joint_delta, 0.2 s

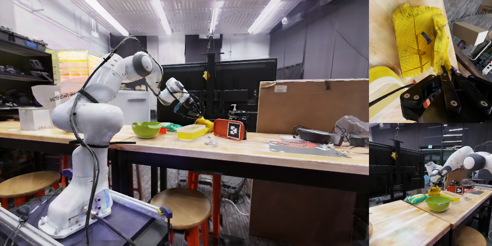R joints 14 35 -18 -78 -35 132 136, 813 -107 126, 37 -56 -74, 77 -25 58, 9. Camera -382 -568 234, 89 44 -13, 45 -89 1

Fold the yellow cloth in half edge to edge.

R537435465370429581612491
